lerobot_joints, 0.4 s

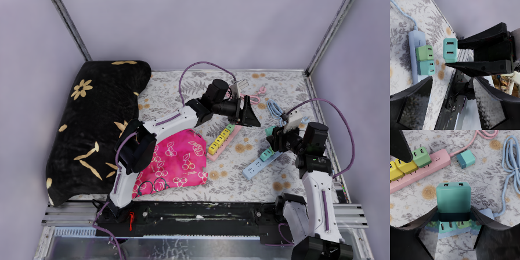R joints -12 43 33 -24 -33 -18, 260 -276 165, 80 38 -46, 42 -91 -2, 41. L joints -47 120 97 0 41 -46, 289 -194 211, 1 -95 -31, -50 -27 82, 61. Camera -181 3 952, 51 2 -86, 1 -100 -2
{"right_j1.pos": -12.5, "right_j2.pos": 43.2, "right_j3.pos": 33.3, "right_j4.pos": -23.5, "right_j5.pos": -32.7, "right_j6.pos": -17.9, "right_grip.pos": 47, "left_j1.pos": -46.5, "left_j2.pos": 119.5, "left_j3.pos": 97.1, "left_j4.pos": -0.1, "left_j5.pos": 40.6, "left_j6.pos": -45.8, "left_grip.pos": 70}

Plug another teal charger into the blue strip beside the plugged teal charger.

{"right_j1.pos": -12.8, "right_j2.pos": 43.3, "right_j3.pos": 34.1, "right_j4.pos": -22.5, "right_j5.pos": -33.9, "right_j6.pos": -18.5, "right_grip.pos": 0, "left_j1.pos": -46.4, "left_j2.pos": 119.8, "left_j3.pos": 97.2, "left_j4.pos": -0.2, "left_j5.pos": 41.0, "left_j6.pos": -45.8, "left_grip.pos": 71}
